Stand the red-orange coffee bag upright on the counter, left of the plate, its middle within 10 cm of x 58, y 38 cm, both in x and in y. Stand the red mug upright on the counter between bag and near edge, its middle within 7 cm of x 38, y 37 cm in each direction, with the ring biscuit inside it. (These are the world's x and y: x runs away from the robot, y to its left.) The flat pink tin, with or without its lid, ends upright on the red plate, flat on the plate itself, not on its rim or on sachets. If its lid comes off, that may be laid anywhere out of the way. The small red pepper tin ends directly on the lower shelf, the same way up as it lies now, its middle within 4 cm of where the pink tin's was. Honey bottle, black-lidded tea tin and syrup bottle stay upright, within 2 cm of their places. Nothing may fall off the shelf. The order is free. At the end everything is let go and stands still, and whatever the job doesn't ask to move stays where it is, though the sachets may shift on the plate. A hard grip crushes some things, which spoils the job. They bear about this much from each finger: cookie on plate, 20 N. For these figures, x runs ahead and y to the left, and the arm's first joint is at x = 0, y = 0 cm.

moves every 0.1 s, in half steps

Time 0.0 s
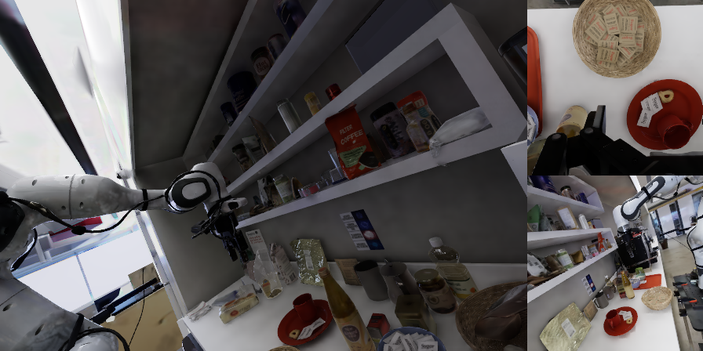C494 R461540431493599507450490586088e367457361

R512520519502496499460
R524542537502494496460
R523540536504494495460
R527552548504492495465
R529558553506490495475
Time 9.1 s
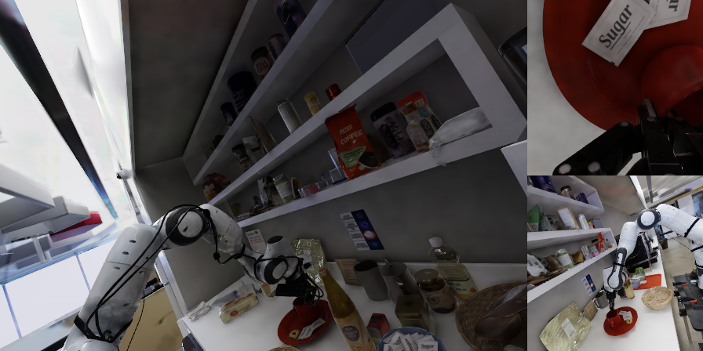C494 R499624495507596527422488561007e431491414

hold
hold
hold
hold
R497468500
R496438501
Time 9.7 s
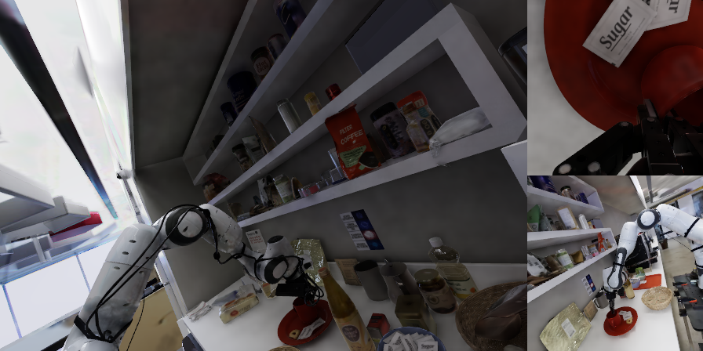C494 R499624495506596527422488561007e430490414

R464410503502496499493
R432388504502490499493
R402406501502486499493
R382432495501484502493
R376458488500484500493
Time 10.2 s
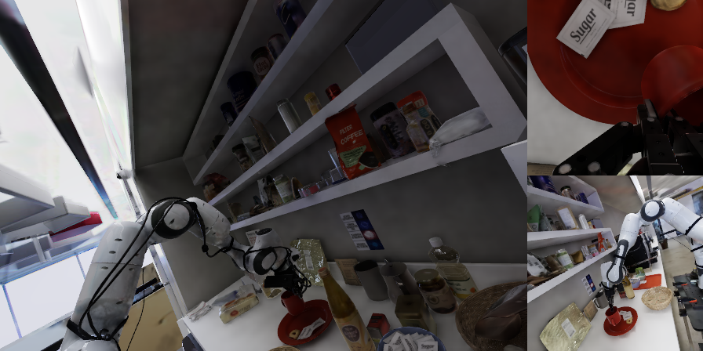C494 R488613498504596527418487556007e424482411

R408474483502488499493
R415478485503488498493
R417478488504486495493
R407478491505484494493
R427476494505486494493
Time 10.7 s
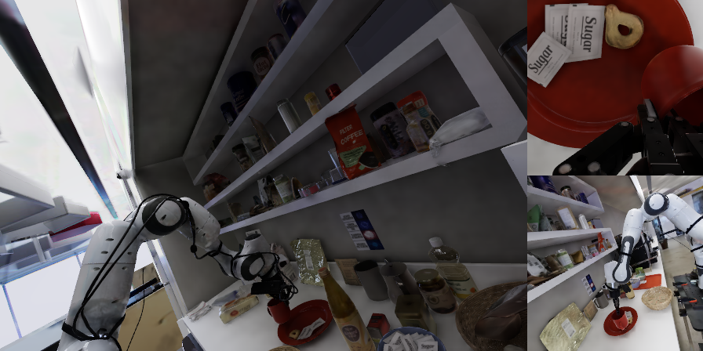C494 R471613497500597526415486550007e419477410

R422474495507484492493
R419472494507482492493
R409474494507480492493
R431474493505484494493
R427474494507484492493
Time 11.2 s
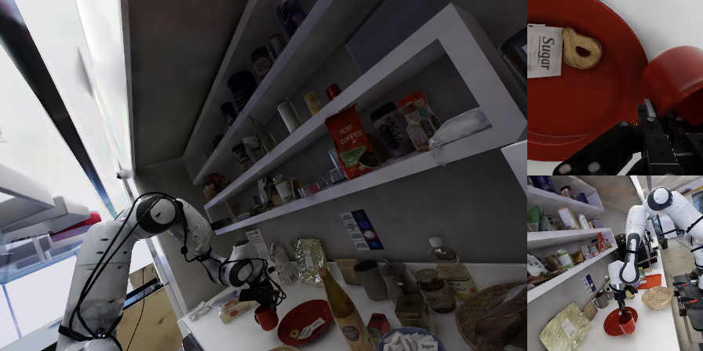C494 R457614498497597526411486543007e415474409

R424474493507484492493
R412474495507482492493
R429474494507486492493
R427474494508484494493
R424474493508484494493
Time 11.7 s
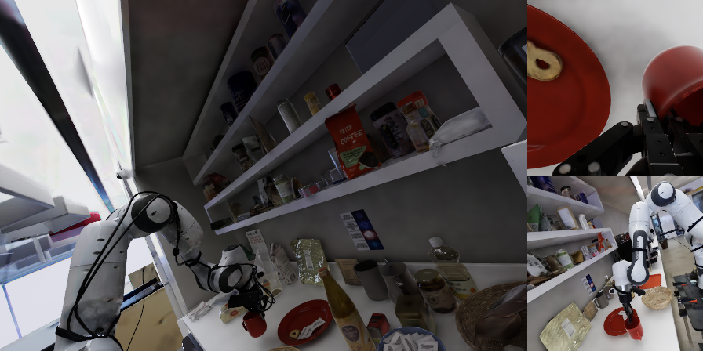C494 R442614498495597525407486535007e411472409

R414476494508482494493
R435474495508486494493
R431476496508486494493
R428478495508486494493
R415480495508484494493
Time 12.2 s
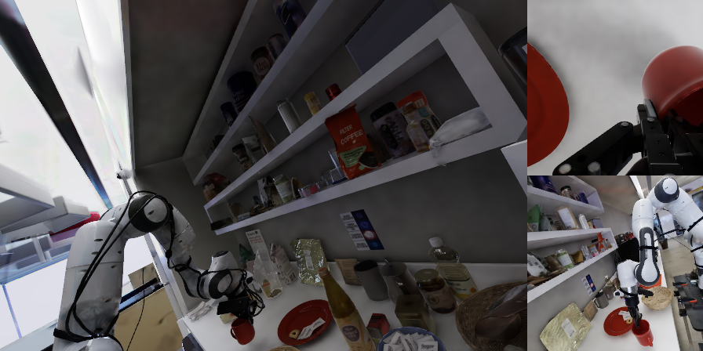C494 R428614499492596525405486526007e407471409

R434480496508486494493
R445496495508490494493
R461510495508492494493
R466518496508494494493
R470524501506494495493
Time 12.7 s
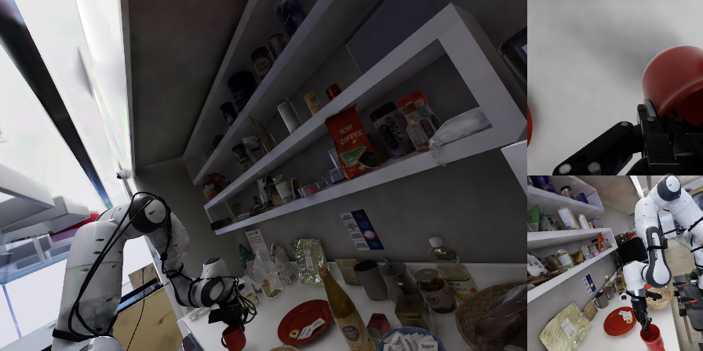C494 R417617498491596525403486520007e405471410

R477522503506494495493
R489520506506496495493
R499516506508498494493
R505514506508498494493
R508512507508498494493
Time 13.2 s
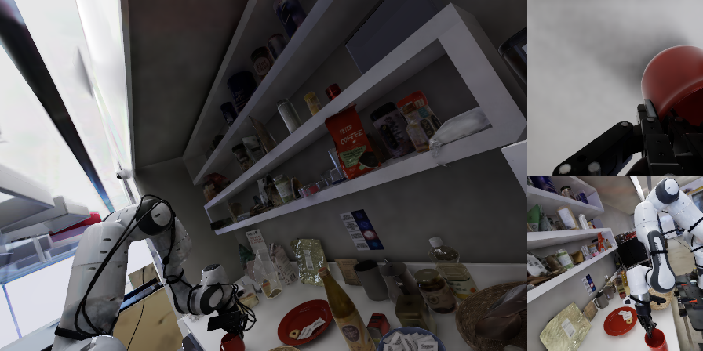C494 R414623497491597524403486519007e406473414

R506510508508498494493
R507510509508498494493
R506508511508498494493
R506502511508496494493
R505498514506496495493
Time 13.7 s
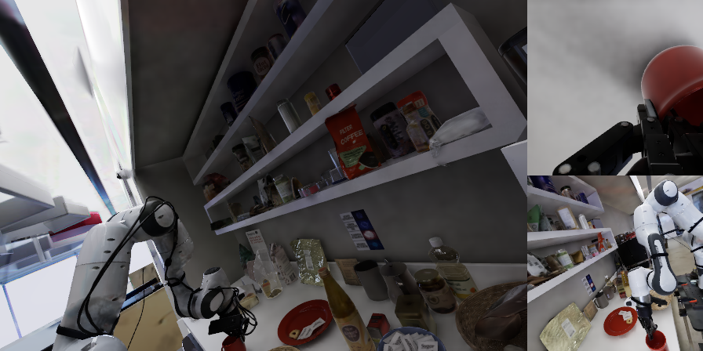C494 R414625497492596525403486520007e407475416

R506498511506496495493
R506496511506496495493
R506498511506496495493
R506498511506496495493
R505496509505498496493
R504498505
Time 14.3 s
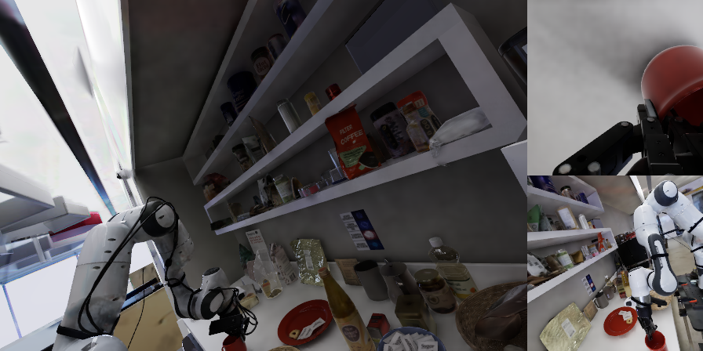C494 R415625498493596527403487518007e407475416

R502498503
hold
hold
hold
hold
R500498500500500500540
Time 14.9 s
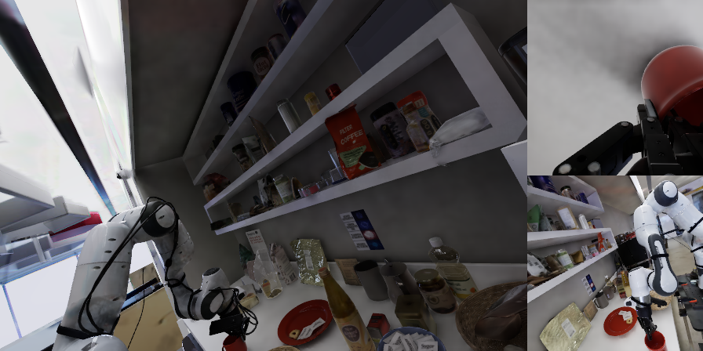C494 R415625498493596527402488518007e407475416

R500498500500500500540
R500498500500500500540
R498500497500500500538
R499500496500500500529
R498500494500500500519
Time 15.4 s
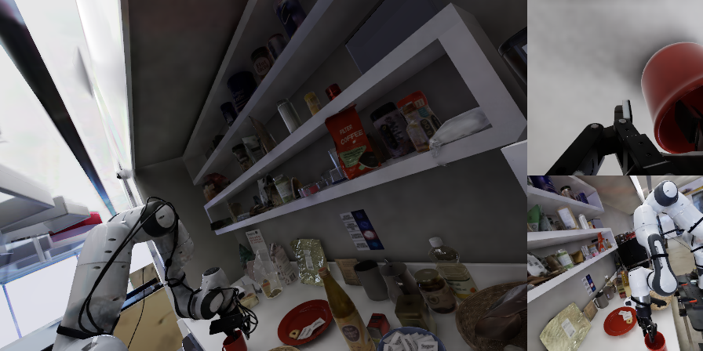C494 R415625499493596528402488518050e407475416

R498500494500500500510
R498500494
R496500495
R496500495
R498500497
hold
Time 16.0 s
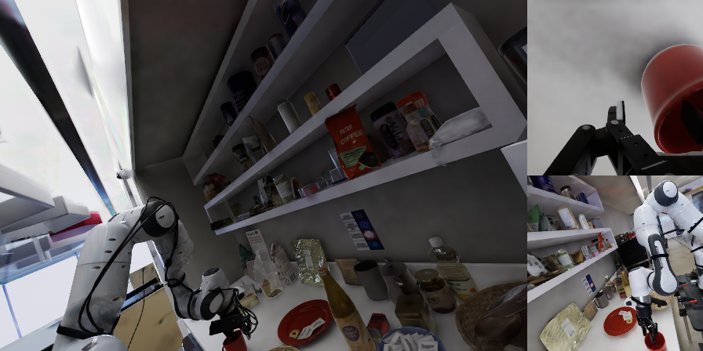C494 R415625498493596528402488518056e407475416

hold
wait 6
R503470490
R505442484
R532418470496504501500
R557402456490508500500
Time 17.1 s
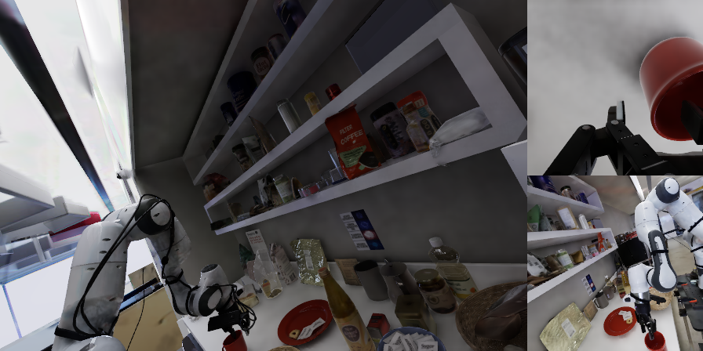C494 R417619498494596529403488519056e405472412

R580424453484512499500
R591450457482516499500
R592478461482516499500
R592496471480518500500
R592504481480520500500
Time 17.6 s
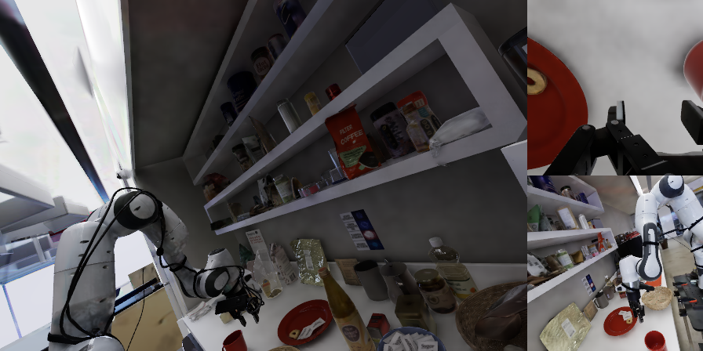C494 R434611490497598521404491528056e403467404

R593506489479520499500
R593512493477520500500
R596518493478520502500
R598524495478520502500
R598538492478518502500
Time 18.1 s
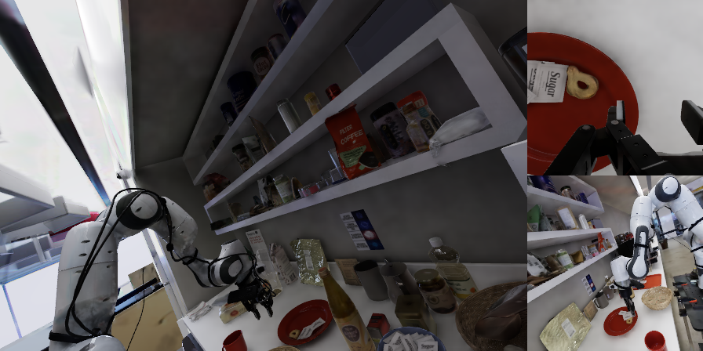C494 R451610487499599512408495539056e407469406

R591548493480516500500
R579552494482514499500
R568552496483514501500
R547540499486510501500
R540536499487508500500
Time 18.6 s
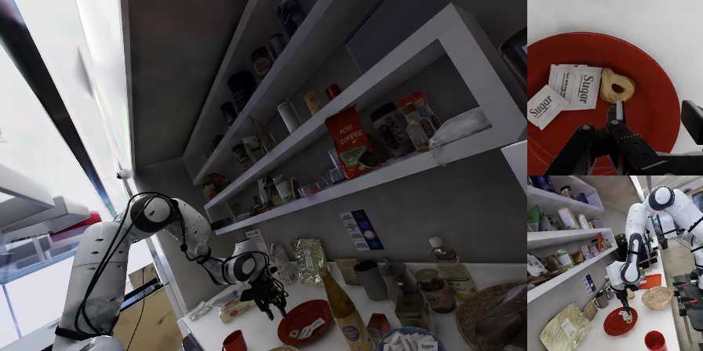C494 R462617486499600507411496545056e412474411

R536532497487508500500
R533530494487508500500
R532530493489506499500
R531528494489506499500
R529528492489506499500
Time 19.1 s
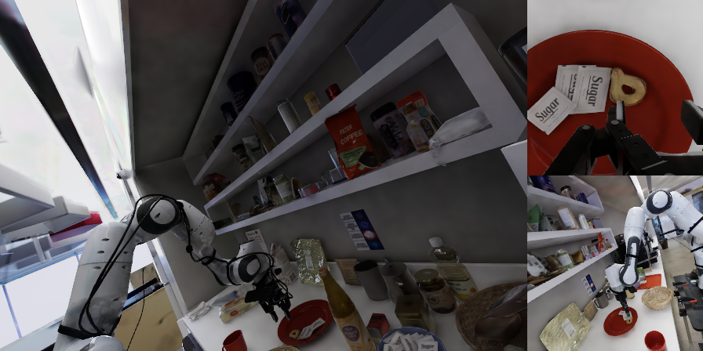C494 R465620486499600505412497547056e414477413

R529526492489506499500
R529526492489506499500
R525522493489506499500
R521518494489504499500
R518514494490504500500
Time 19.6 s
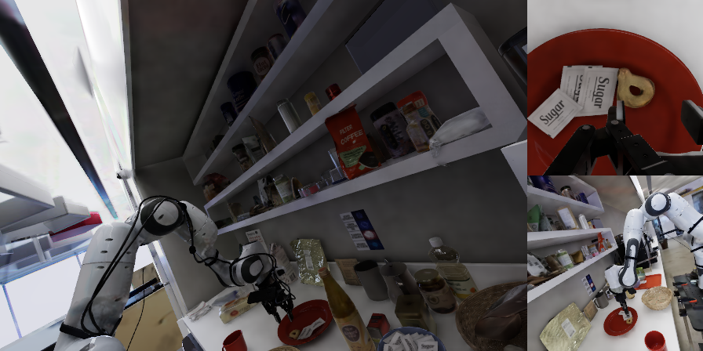C494 R467622485499600504412497548056e416478414

R516512495492504499500
R516512495492504499500
R515512493492504499500
R514512495492504499500
R509510498494502499500
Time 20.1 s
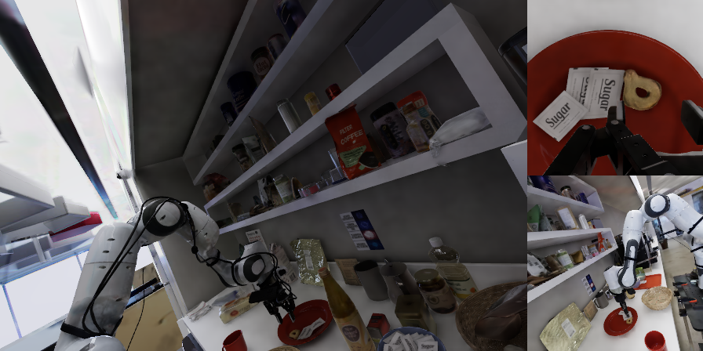C494 R468623484499600501413499549056e416479415

R506506501
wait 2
R497496500
R497496500
R498496497
R498496497
R498496497
R498496497
R498496497
R498496497
R498496497
R498496497
R498496497
R498496497
R498498497
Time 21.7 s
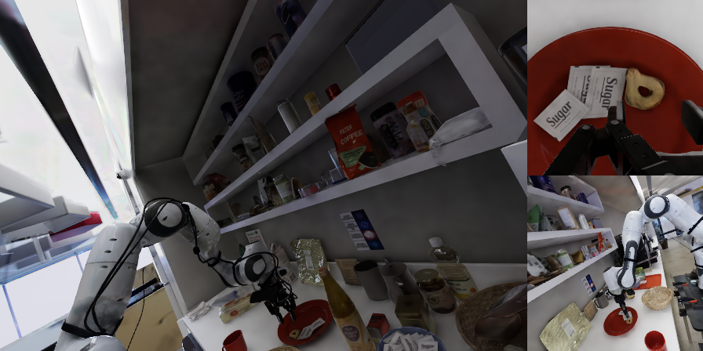C494 R469624485500600500413500549056e417480416

R498498497
R498500497
hold
hold
hold
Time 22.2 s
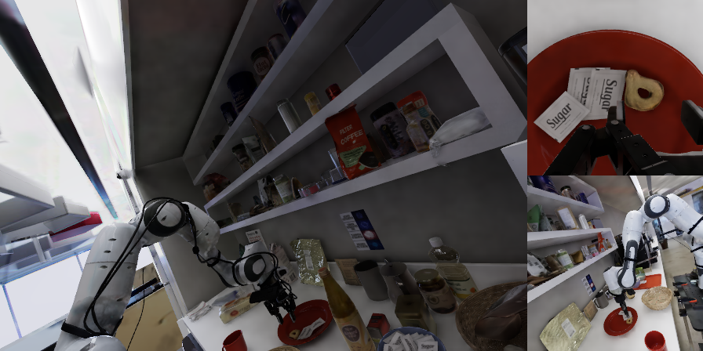C494 R469624484499600499413500549056e417480416

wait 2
R501520502
R502536503
R504542505
R506550508
R509552511
R511550514
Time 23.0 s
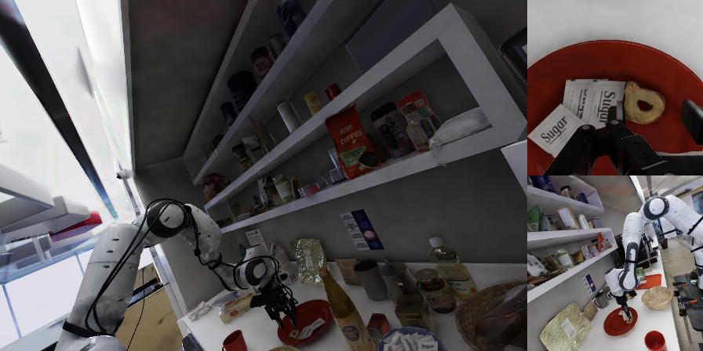C494 R467628483498600498413499549056e418482417

R514546517
R515540519
R518538519
R518538519
R519538521
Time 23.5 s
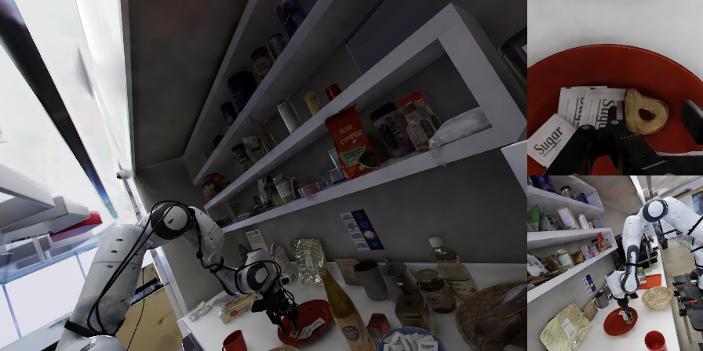C494 R467632482498600498413499549056e419484418

R519534521
R517528522
R516524521
R516520521
R516520521
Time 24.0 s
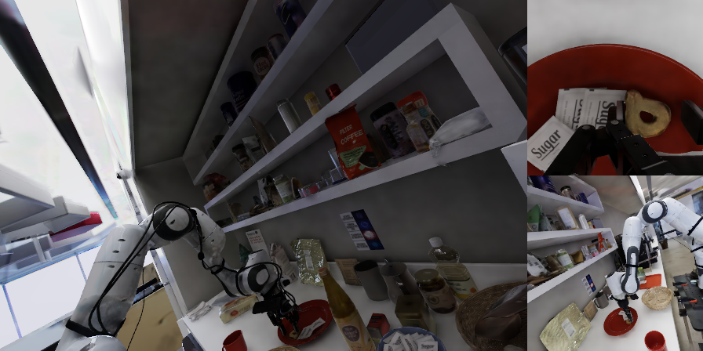C494 R467633483498600498413499549056e419485419

R516520521
R514518517
R509514511
R506508505
R501504502
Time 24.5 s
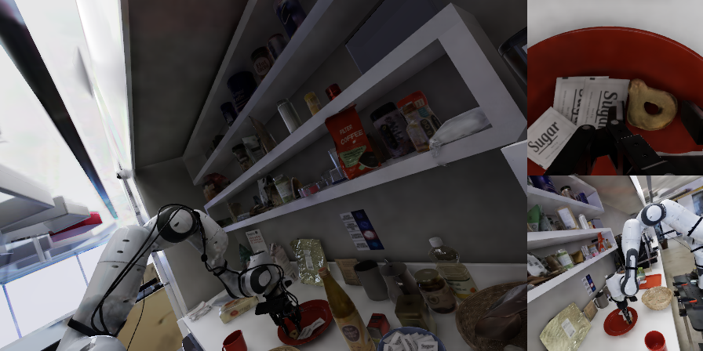C494 R469636485500600500413500549056e421487421

hold
R498498497
R498498497
R498498497
R498498497500500500489
R498498497500500500489
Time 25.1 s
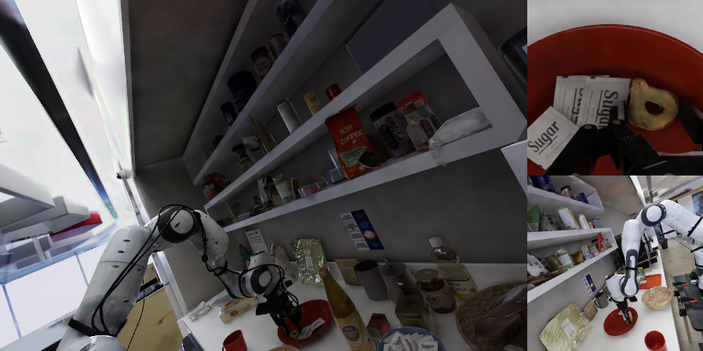C494 R469636485500600500413500549049e421488421

R498498497500500500492
R498498497
R498498497
R498498497
R498498497
R498498497
R498498497
R498498497
R498498497
R498498497
R498500497
R498504497
R498506497
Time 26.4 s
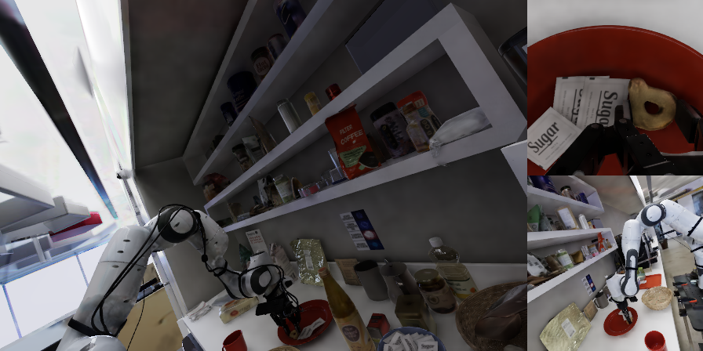C494 R469636485500600500413500549045e421488421

R498508497
R498508497
R498508497
R498508497
R498508497
R498508497
R498506497
R498506497
R498506497
R498506497
R498506497
R498476497
R496446498
R478408502498508501500
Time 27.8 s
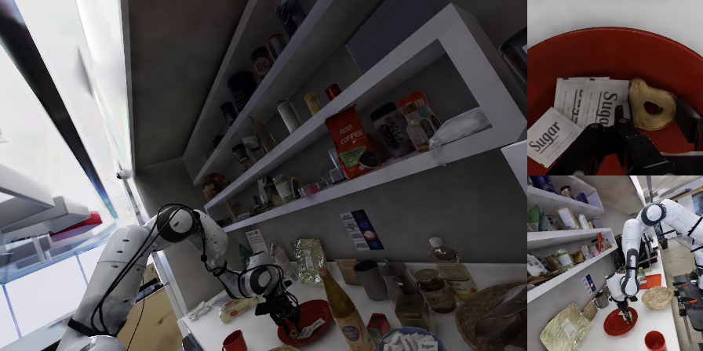C494 R469635485500600500413500550045e420486420

R461372508498514501500
R436374512498522501500
R417392514498528501500
R409416513498532501500
R405438511500534503500
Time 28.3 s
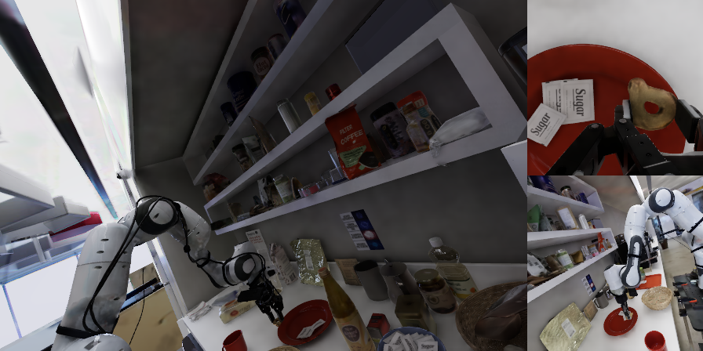C494 R457619488501600500421501562045e410476415

R407450511500534503500
R410454512500536503500
R408458516500536503500
R408460519500538503500
R409464520501538504500
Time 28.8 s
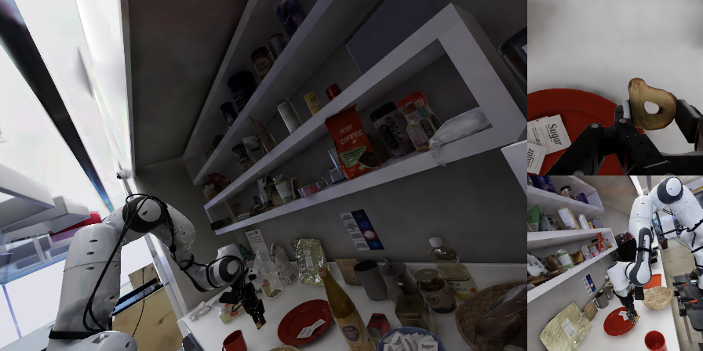C494 R440614491501600500436501577045e401471413

R409470520501538504500
R409474520501538504500
R412478520500536503500
R413480522501536502500
R419482523501534502500
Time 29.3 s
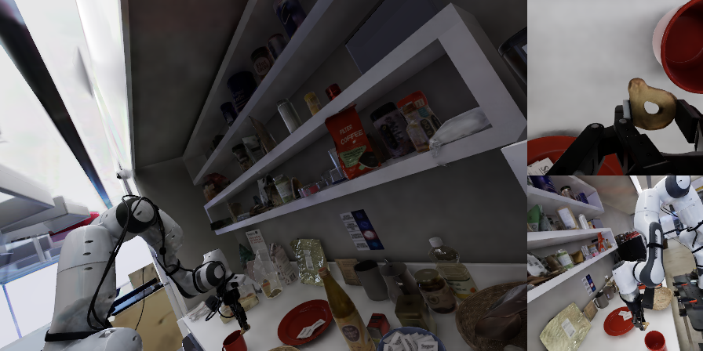C494 R422614494501600499455502589045e395469413

R428482521502532503500
R440482521504528502500
R464480518504520502500
R472480517504516502500
R476480518504514502500
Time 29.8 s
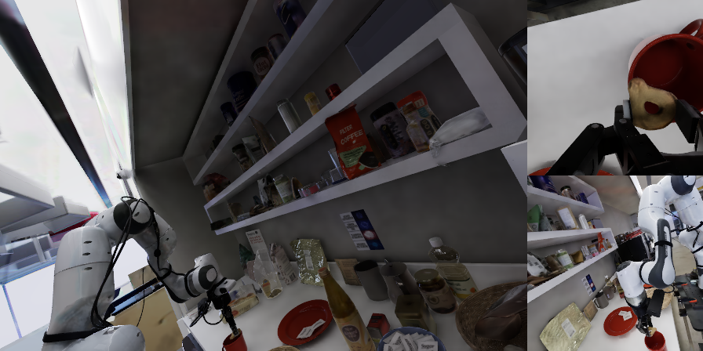C494 R412614495501600498467502594045e391469414

R475482517504514502500
R474482518504512502500
R475482517504510502500
R478482517504510502500
R479482519504510502500
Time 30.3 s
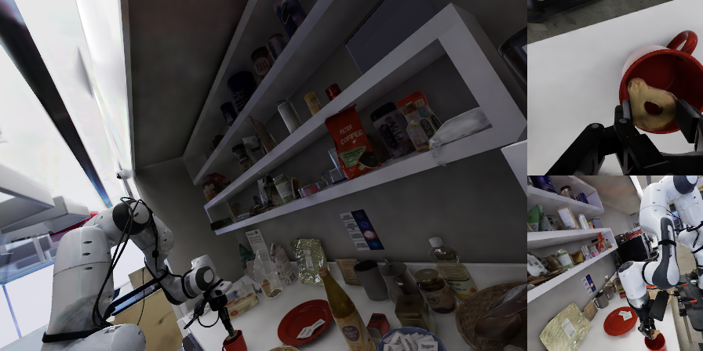C494 R408614496501600498473502596045e389469414

R481482518504510502500
R485482517504508502500
R489482516504506502500
R494482515505504504500
R498482514505502504500
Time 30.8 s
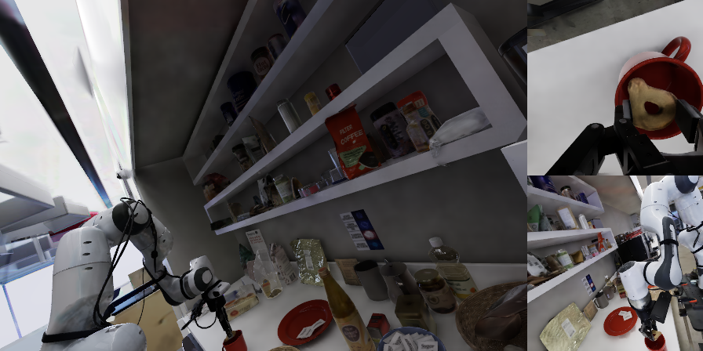C494 R406614496501600498475502597045e388469414

R498482514
R498482514
R497484512
R497488510
R499494506
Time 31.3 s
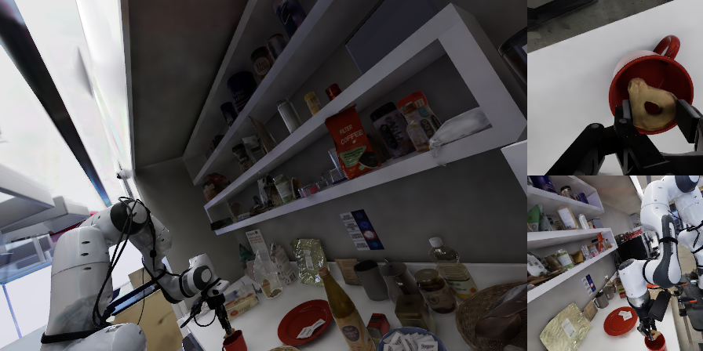C494 R406611498500600500477500597045e388468413

hold
hold
hold
hold
hold
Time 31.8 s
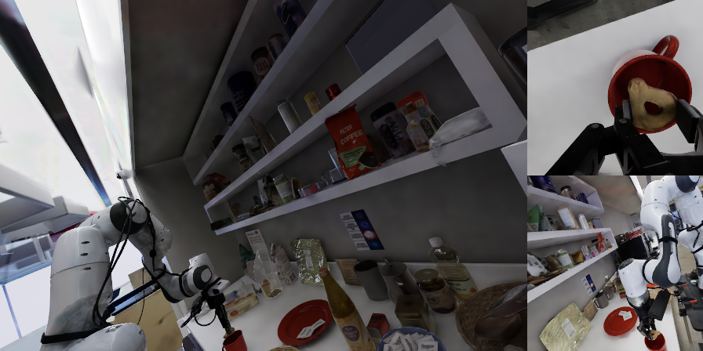C494 R406611498500600501476499597045e388468413

hold
R498524501
R497542502
R497542502
R499550506
R500550510
R501548512
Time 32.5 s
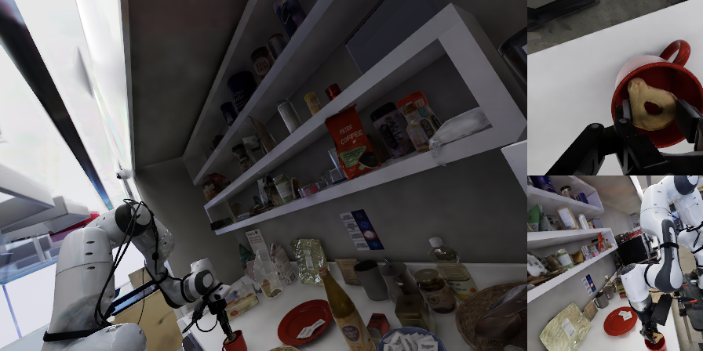C494 R405617497499600499476501597045e389470416

R501542512
R501536512
R500532513
R500532513
R500532513
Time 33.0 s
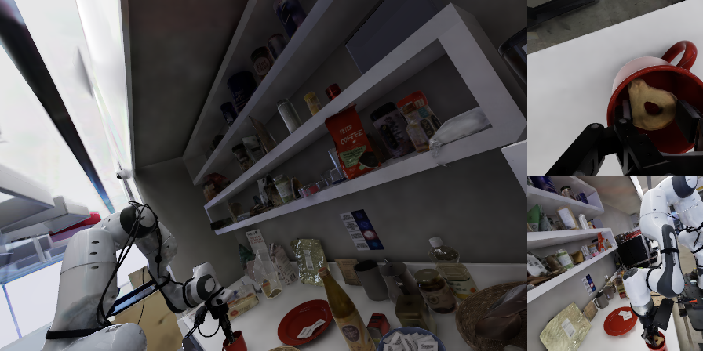C494 R406622497500600500476500597045e389473419

R500532513
R500528513
R500522513
R500516513
R500512513
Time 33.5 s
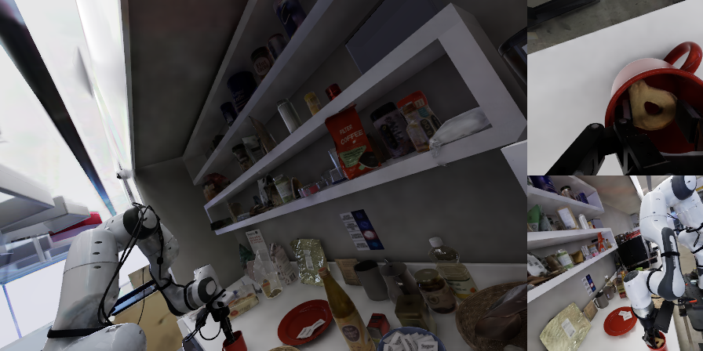C494 R406625497500600499476501597045e389474421

R500510513
R499510511
R499508508
R498504504
hold
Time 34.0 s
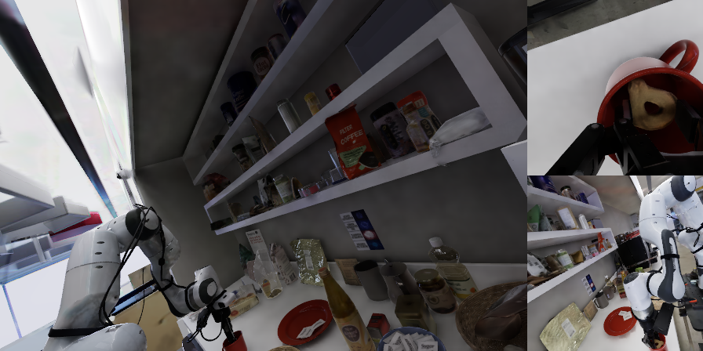C494 R406626498500600500476500597045e390475423

hold
hold
hold
R500498500500502500505
R500498500500502500505
hold
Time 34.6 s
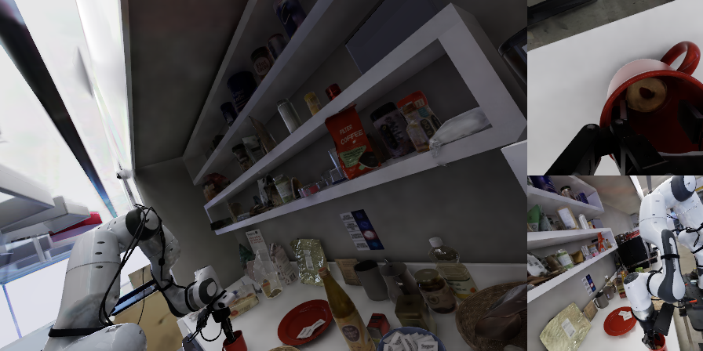C494 R405626498500600500476500597050e390475423

hold
hold
hold
hold
hold
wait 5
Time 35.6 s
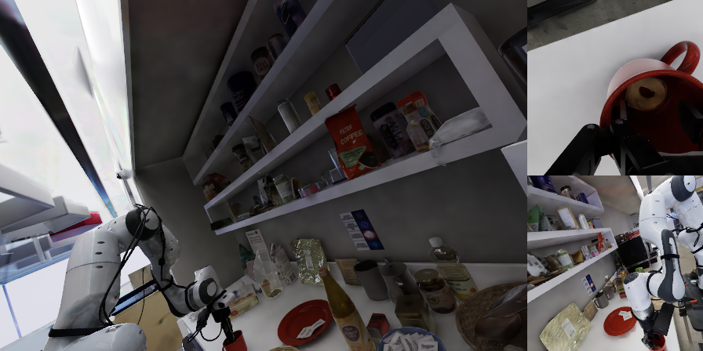C494 R405626499500600500477500597050e390475422

hold
R500466497500500500493
R500436497500498500493
R506392495499498498495
R512362486
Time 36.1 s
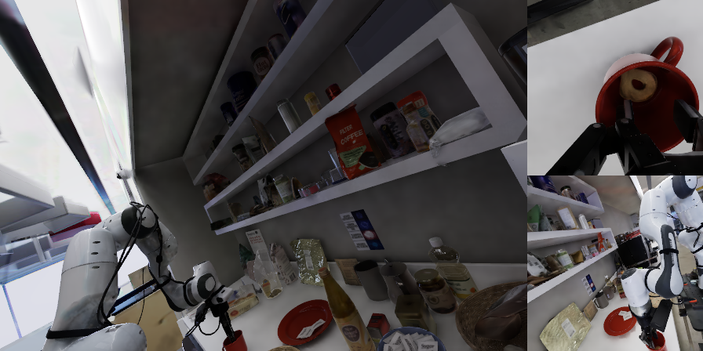C494 R406618501500600502477498597043e389472418

R538350470497496492500
R564354455499494488500
R592372439499492483500
R606390428500492480500
R609402422500490480500
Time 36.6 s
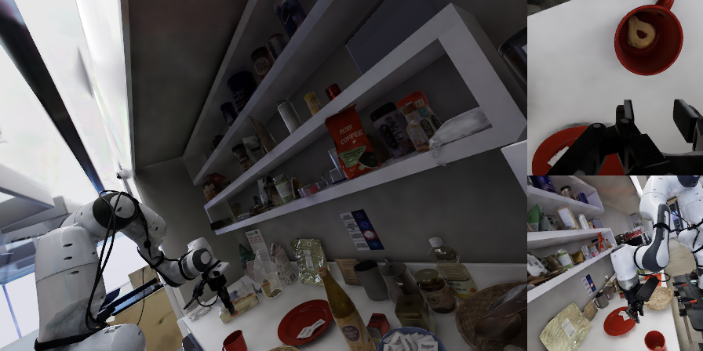C494 R420593498507600504476497597043e388462401

R608406424500488480500
R606406428500486480500
R604404429500486480500
R604404429500486480500
R606406430500486480500
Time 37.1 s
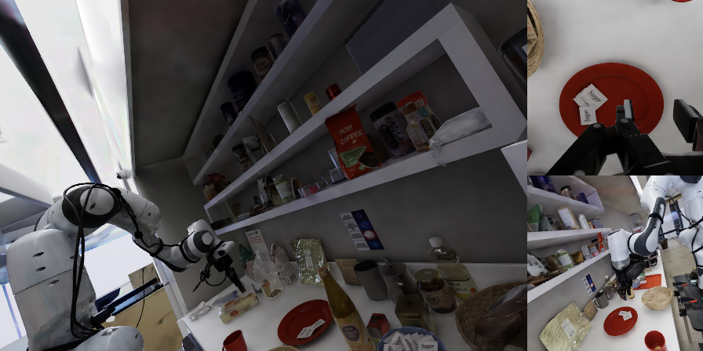C494 R442575489520598508473497596043e388458386

R604406432500484480500
R604408432500484480500
R602408433500484480500
R604408434500486480500
R605408436500486480500
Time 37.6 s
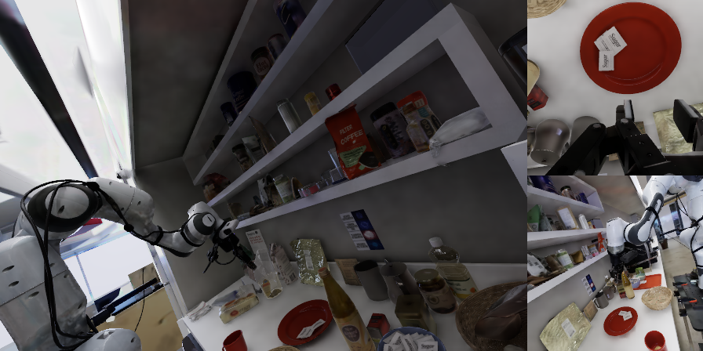C494 R463557480531594514468497595043e386456374

R606408440500486480500
R608406444501486479500
R609406448501486479500
R612406451501484479500
R614406454501484479500
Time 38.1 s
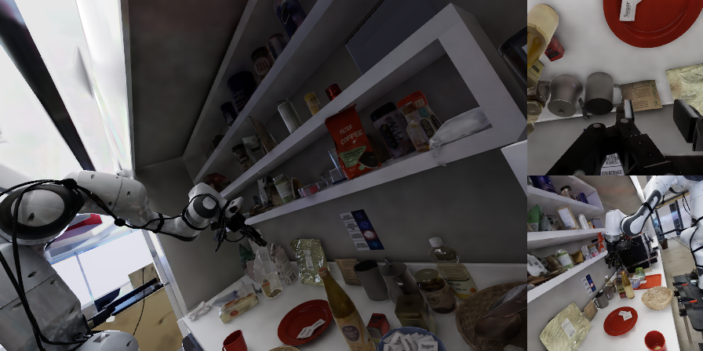C494 R483538470541589519464497593043e385456366

R615406456502484476500
R616408457502484476500
R615408459503486478500
R616408460503486478500
R616408460503486478500
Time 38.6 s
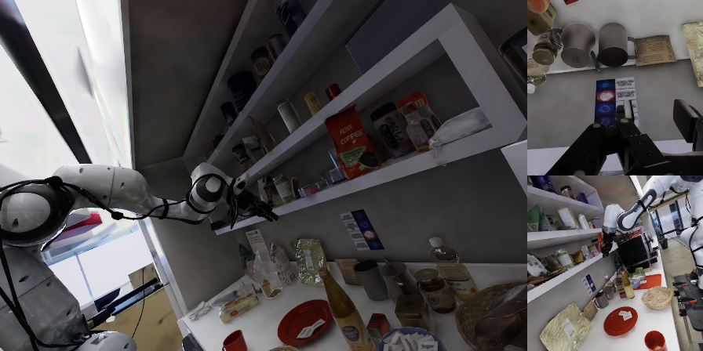C494 R504520461552582526459498591043e386456364

R616410463504486479500
R618412466504486479500
R622412468502486480500
R617420475501486482500
R612428481501488482500
